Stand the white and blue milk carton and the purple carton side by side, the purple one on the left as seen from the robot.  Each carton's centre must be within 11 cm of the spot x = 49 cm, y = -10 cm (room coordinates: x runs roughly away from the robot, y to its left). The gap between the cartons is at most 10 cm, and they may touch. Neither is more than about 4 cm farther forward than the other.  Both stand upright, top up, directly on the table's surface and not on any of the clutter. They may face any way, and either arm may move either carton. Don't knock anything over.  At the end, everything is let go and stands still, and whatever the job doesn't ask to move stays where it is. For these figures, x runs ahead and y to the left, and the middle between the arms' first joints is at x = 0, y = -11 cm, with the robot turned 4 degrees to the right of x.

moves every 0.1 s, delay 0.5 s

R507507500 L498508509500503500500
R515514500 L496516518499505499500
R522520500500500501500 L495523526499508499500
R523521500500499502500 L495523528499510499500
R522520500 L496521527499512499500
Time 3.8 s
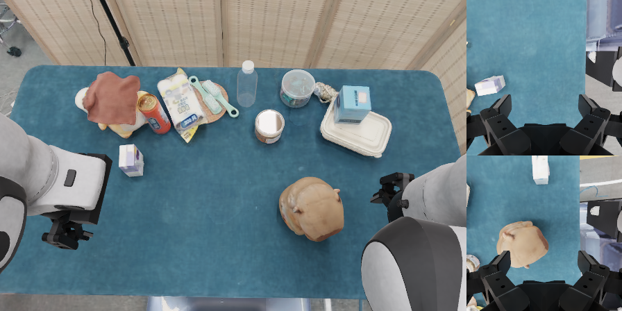C568 R562638267498600501489501401085e551553149 L437638276501600499493499400085e425554158

R523521500500499502500 L495522526498513498500
R522521501500499502500 L494523527498514498500
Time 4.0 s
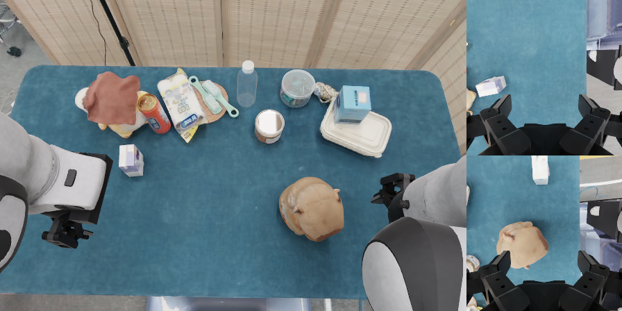C568 R563639267498600501489501401085e551553149 L437639277501600499490500400085e425553160

R523521501500500503500 L495522527498515498500
R522520501500500503500 L496521526498517497500
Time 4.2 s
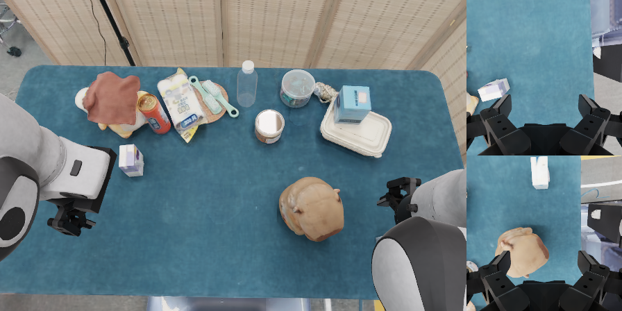C568 R568643267497600501489501401085e551552151 L436645283502600498484499401085e425550168

R522521500 L496522527498517497500
R522521500500499503500 L495523527498518497500
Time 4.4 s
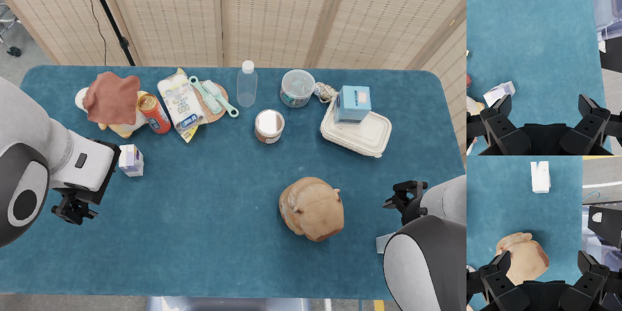C568 R572647267496600501489501401085e552551153 L435649288503600497475498403085e425548176

R522521500500499503500 L495522527498518498500
R523520500500499503500 L496522527498518497500
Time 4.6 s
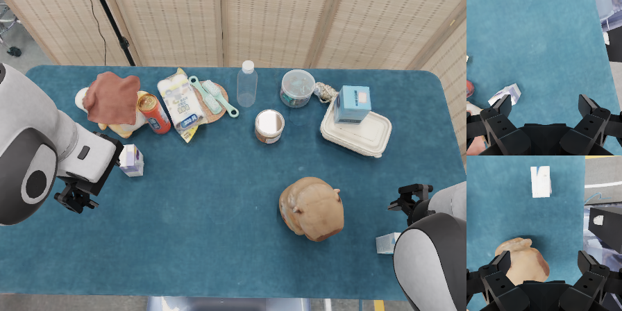C568 R575650267494600501490500401085e552551155 L434653292503600496467497406085e425546183

R523520501500499503500 L495522527497519497500
R521520501500499503500 L495523527497519497500
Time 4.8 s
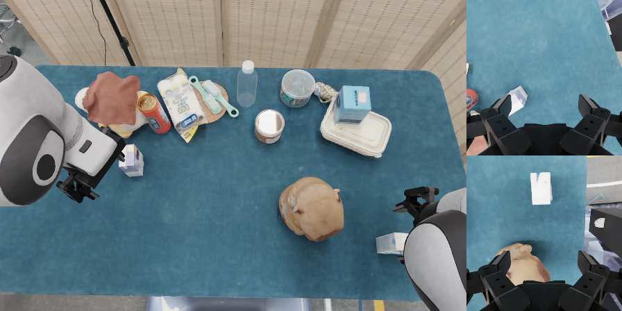C568 R581655267492600501489500401085e554549160 L432658298504600493453496412085e426546193

R521520501501499503500 L495521527498518498500
R513512502 L498512516499510498500
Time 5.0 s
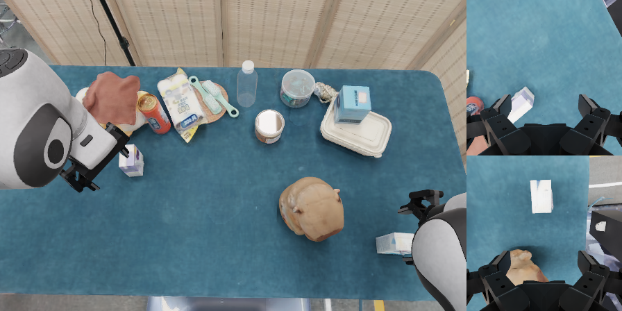C568 R584659267490600501490500401085e555548162 L432662302505600492444496417085e426546200

R510509501500500502500 L497510512498510498500
R509509502500499503500 L497510511498514498500
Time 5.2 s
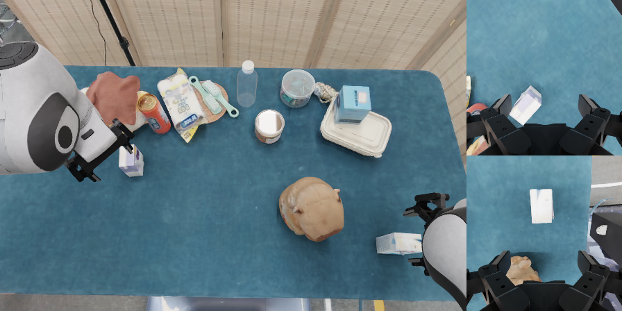C568 R590664266488599501491500400085e557547168 L430668308505599489430496428085e428547211

R509509501 L498510512498510499500
R508508501 L500509510498510498500
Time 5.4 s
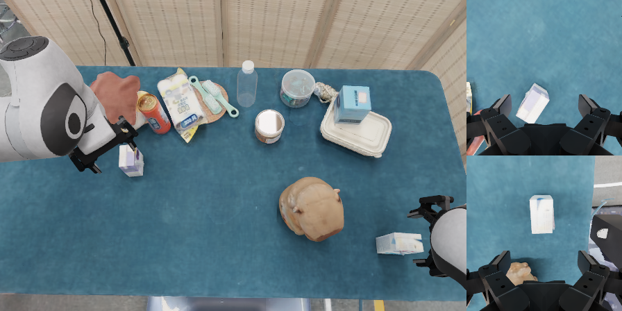C568 R595668266486599501491499400085e559546172 L429672314505599486421496439085e429549219

R505505502500500502500 L499505507498514498500
R508508500 L497506509498515498500
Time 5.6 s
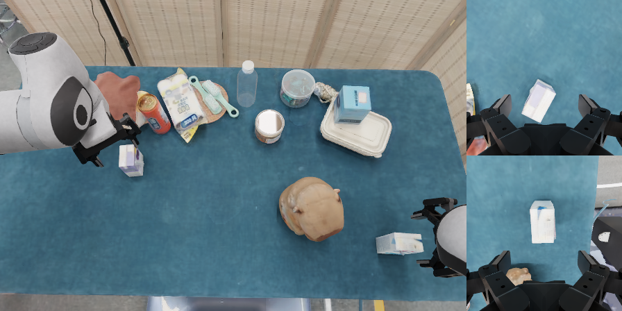C568 R597671266485599501491500400085e560546176 L429675317505599485416496445085e430551224

R510509500500499503500 L498508509498512498500
R505505502 L499505505499507499500
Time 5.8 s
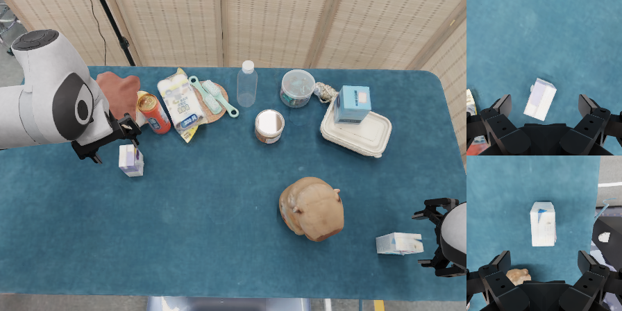C568 R599672266483598501492500400085e561546178 L428677319505599483412496453085e431553227

R503503502 L499503504499506499500
R504504501 L499504504499507499500
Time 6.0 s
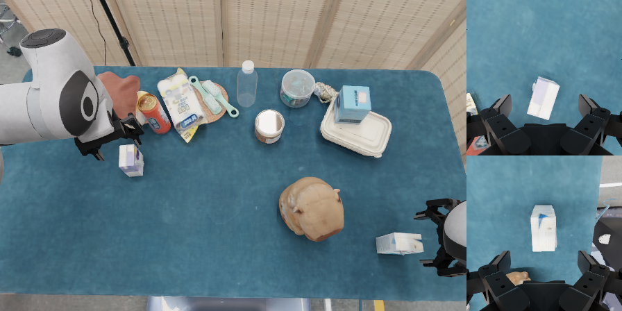C568 R600673266482598501492500400085e562546180 L428678321504598482408497461085e431554230

R505506500500500501500 L499506506499507499500
R506506501500500502500 L498505506499506499500
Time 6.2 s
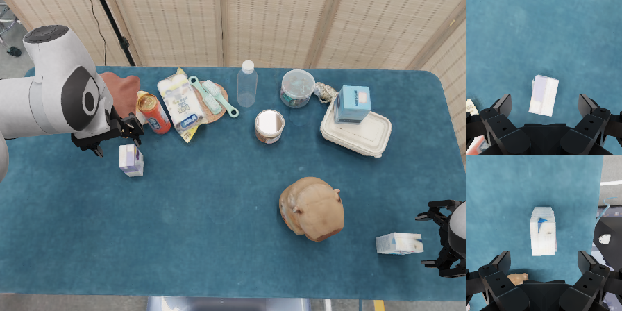C568 R602675266480598501492499400085e563546182 L427680323504598480404498471085e431555233

R505505501 L498504505499506499500
R503503501 L499502503499504500500
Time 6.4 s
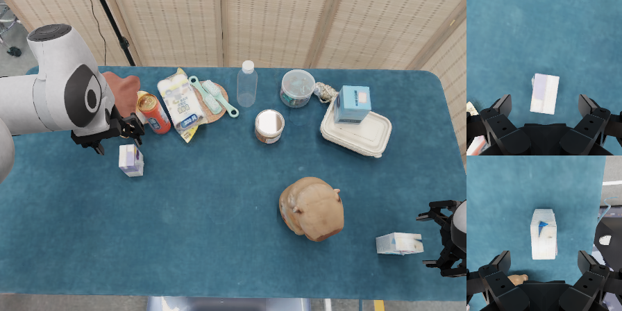C568 R603676266479598501493500400085e563546184 L427681324503598480403498476085e431556235

L500502502
hold
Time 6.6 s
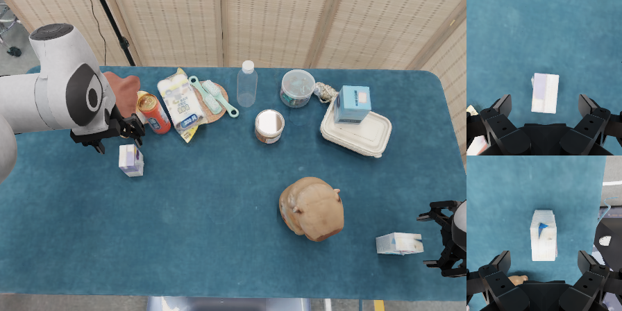C568 R604677266479598501492499400085e563546185 L427682324503598479402499481085e431557236

hold
hold
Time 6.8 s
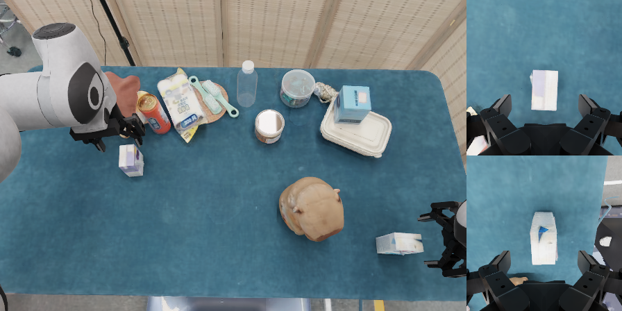C568 R605678266478597501492499400085e564546187 L427683325503598478401500485085e432558237

hold
R498509501 L500509498
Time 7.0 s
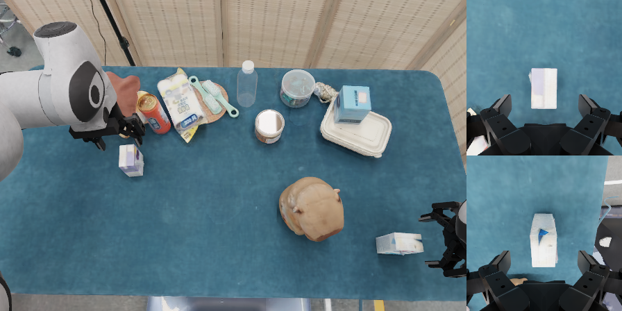C568 R606678266477597501492499400085e564546188 L427683326502598478401500488085e432558238

R496518501 L500517496
R494526500 L501526495
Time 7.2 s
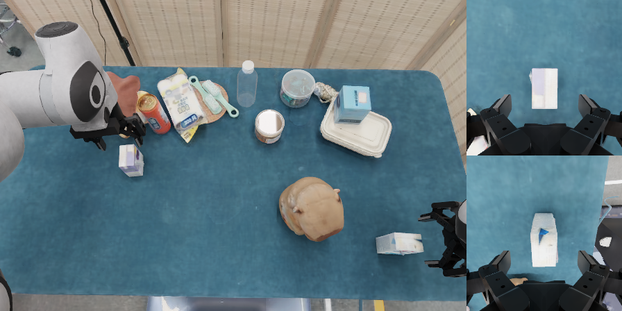C568 R605678266477597501493499400085e564546188 L427683326502598478401500488085e432559238

R493527500500499500500 L501527496
R494523501 L502523496
R495520501 L501520496
R496516501500500500460 L501515497501500499460
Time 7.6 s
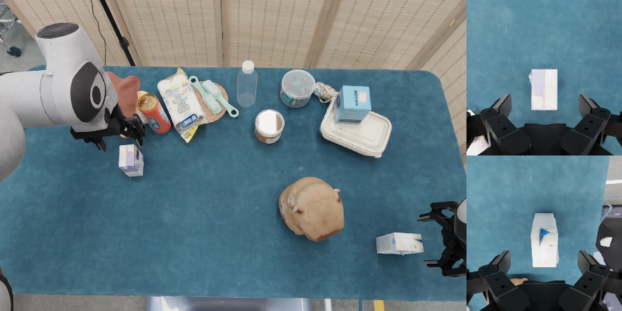C568 R605680266477597501493499400085e564546190 L427685325502597477401499488085e432559239

R495512500500500500460 L501513498501500499460
R497506501500500500460 L501507499500500499460
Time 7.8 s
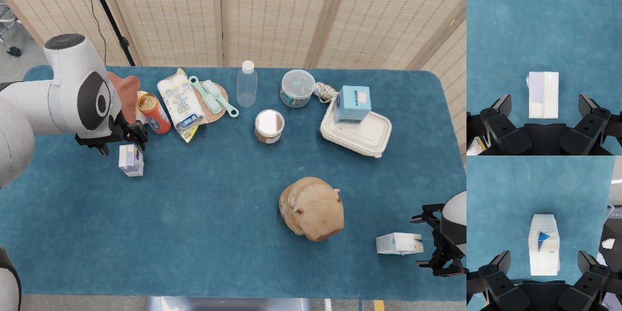C568 R604686266477597501493499400085e565547194 L427690324502597477401499488085e432560241

R499502501500500500460 L501503500500500500460
R500500500500500500460 L501500501500500500460
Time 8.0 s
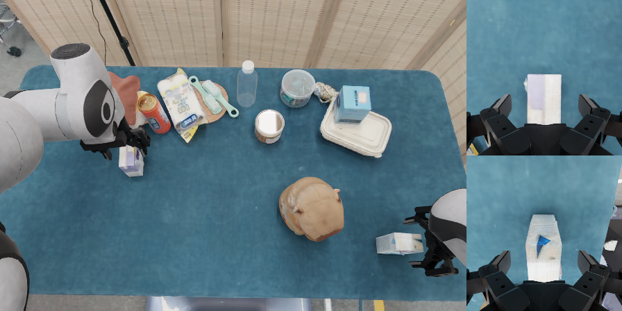C568 R603690266477597500493499400085e565548199 L427695323502597477401499488085e432561242

R500500500500500500460 L500500501500500500460
R500500499500500500460 L500500500500500500460
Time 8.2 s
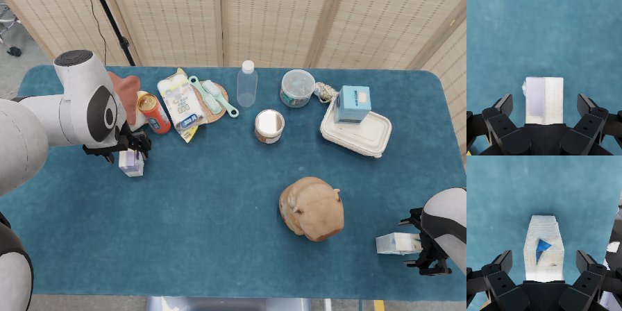C568 R602693266477597500493499400076e565548202 L427698323502597478401499488077e432562243

R500500499500500500463 L500500500500500500463
R500500499500500500463 L500500500500500500463
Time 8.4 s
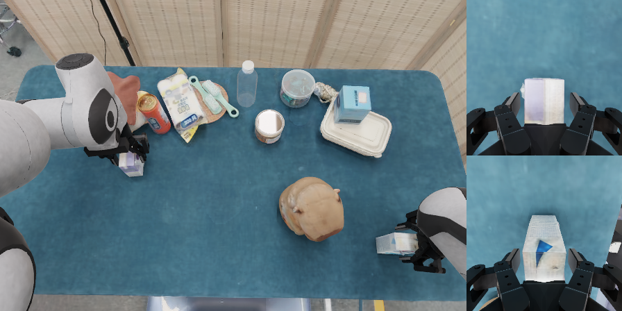C568 R601695266477597500493499400057e565549203 L427699322502597477401499488059e432563244

R500500499500500500463 L500500500500500500463
R499491499 L500492500
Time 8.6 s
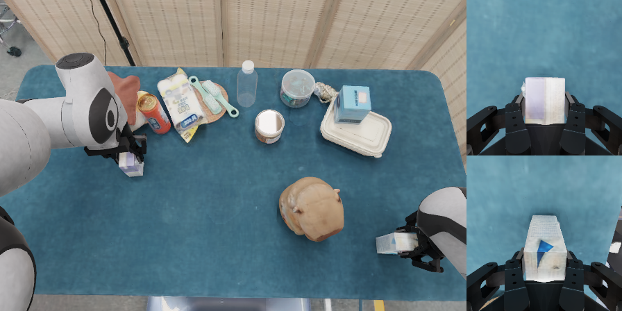C568 R602694267477597500493499400040e565549203 L427699323502597478401499488042e432563244

R499483499 L501483500
R497473501 L503473499
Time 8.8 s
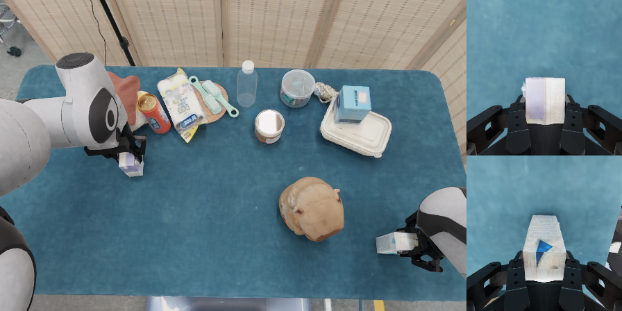C568 R602694267477597500493499400037e565549203 L427699323502597477401499488037e432563244

R496471502 L505470498
R494476502 L506476497
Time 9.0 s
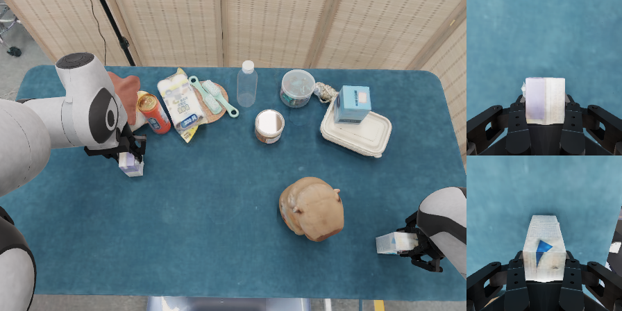C568 R602694267477597500493499400037e565549203 L427699323502597477401499488037e432563244

R492481503 L507482497
R495490502 L505491497
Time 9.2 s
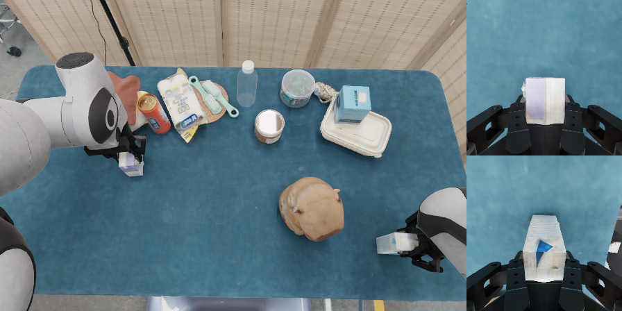C568 R601693266477597500494499400037e565548201 L427698323502597478401500488037e432562243

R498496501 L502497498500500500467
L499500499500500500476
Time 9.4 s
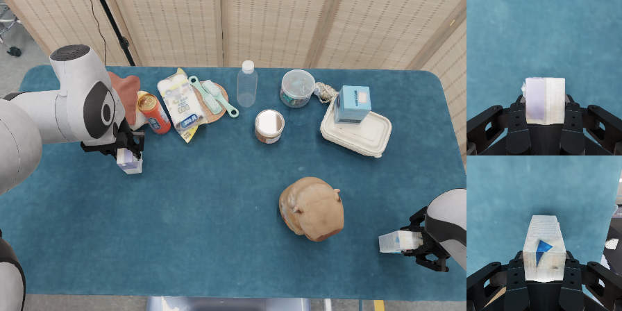C568 R601688267477597501493499400037e565547196 L428692323502597478401500488037e432560241

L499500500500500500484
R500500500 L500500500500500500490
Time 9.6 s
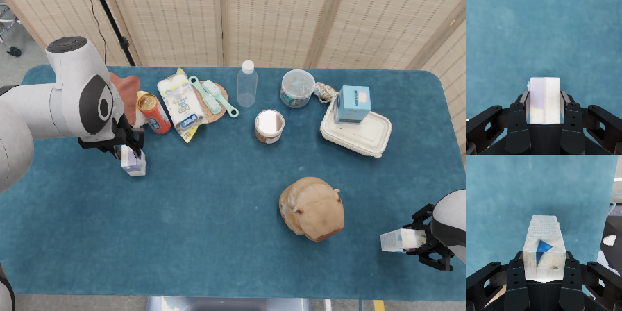C568 R600684267477597501493499400037e564547192 L429688323502597478401500488037e432559238

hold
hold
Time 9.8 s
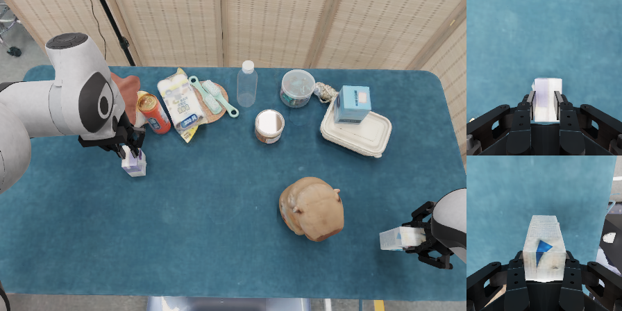C568 R599682268477597500493499400037e564546190 L431686322502597477401500488020e432558237

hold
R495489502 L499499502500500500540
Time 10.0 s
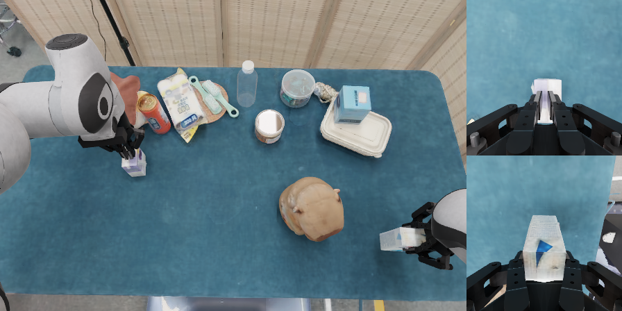C568 R599682268477597500493499400037e564546190 L430686322502597477401500487006e432558237

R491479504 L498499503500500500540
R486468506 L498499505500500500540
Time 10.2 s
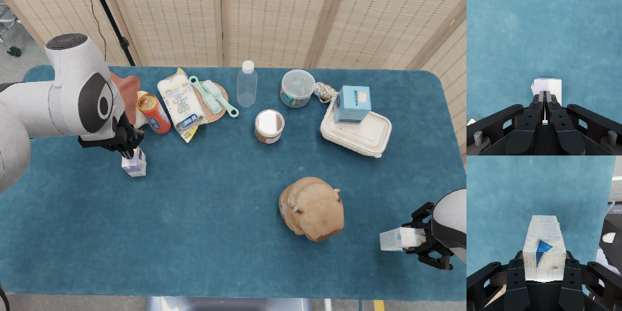C568 R599682268477597500493499400037e564546190 L430686322502597477401500487001e432558237

R486467505 L498499504500500500540
R487469505 L498499504500500500540
R487470505 L498498504500500500540
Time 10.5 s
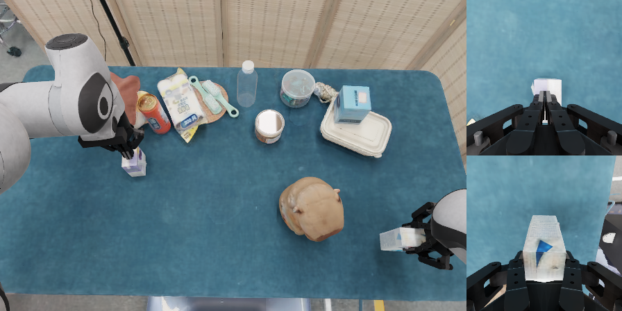C568 R598682268477597500493499400037e563546189 L430686322502597477401500487003e432558237

R485470506 L497498504499500500540
R483471506 L497499504499500500538
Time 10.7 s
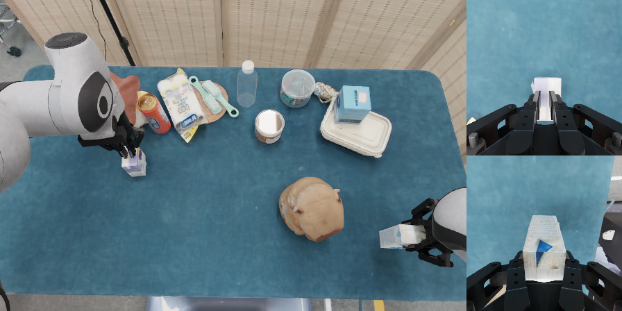C568 R596677269477597501494499400037e563546185 L430686323502597478401500487017e432558237

R480473508 L497499504500500500530
R478475509500499500490 L498499504500500500521
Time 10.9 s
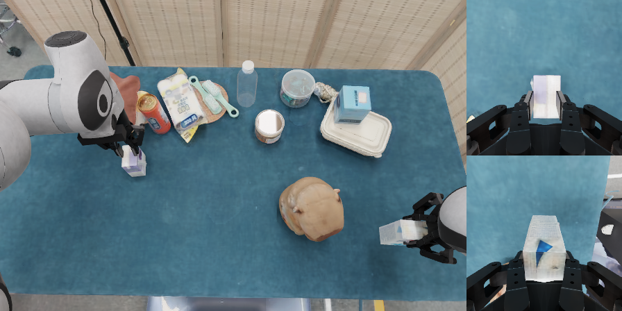C568 R594672270477597501493499400037e562546181 L430686323502597478401499487030e432558238

R476478511 L499510500500500500512
R474480512 L500522496
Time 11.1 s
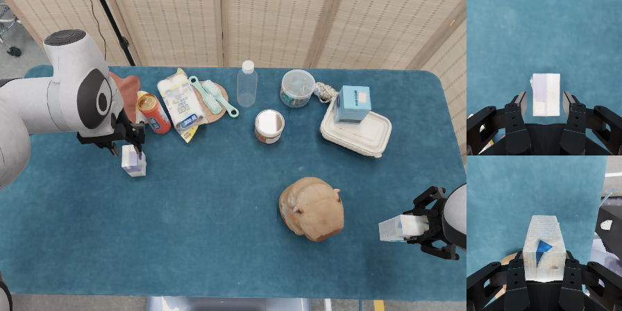C568 R591664272477597501493499400037e560546176 L429685324502598478401499487051e432558238

R472484513 L500530494
R470487513 L501529495
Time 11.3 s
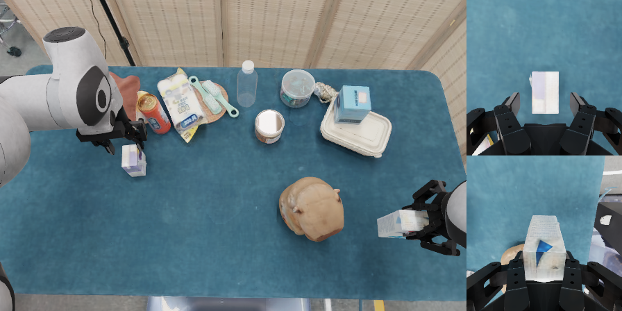C568 R588659273477597501493499400037e560546173 L429685325502597477401499487064e432559239

R469491513 L501520496501500499460
R469494514500499501490 L501516497501500499460
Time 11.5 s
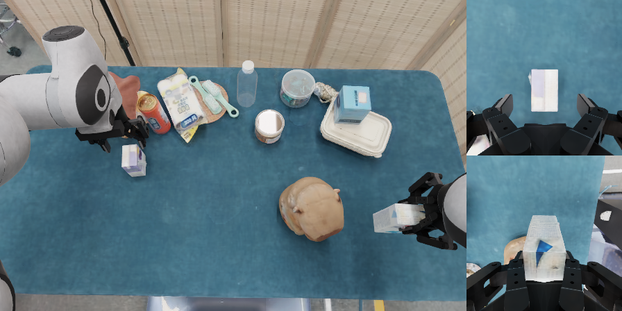C568 R583653275478597501494499400037e559547171 L429685326502597478401499487083e432559239

R469497515 L501508499500499499460
R469499516 L501502500500499500460
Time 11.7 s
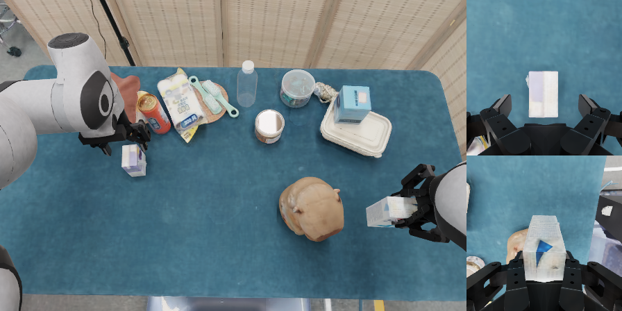C568 R577650278478598500494499400037e558547170 L428691324502597477401499488085e432560241

R469500516 L500499501500500500460
R469500516 L500499500500500500460
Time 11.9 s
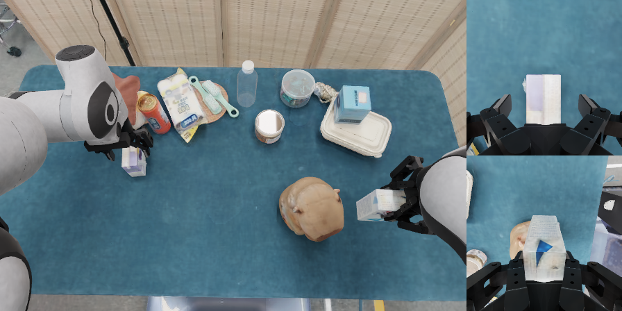C568 R571647281478598500494499400037e558547170 L429696323502597477401499488083e432562243

R469500516 L500499500500500500460
R469500516 L500499500500500500463
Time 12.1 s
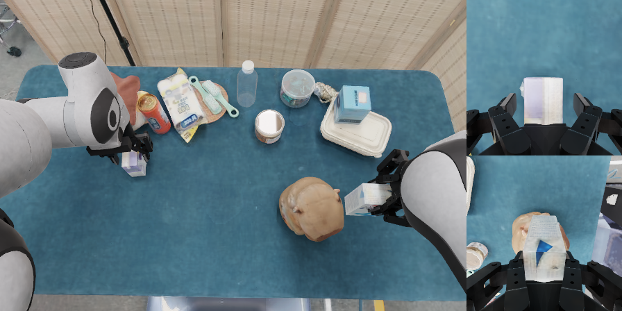C568 R565646283478597500495499400037e558547171 L429699322502597478401499488068e432563244

R469499515500499501490 L500499500500500500463
R470500515 L500499500500500500463
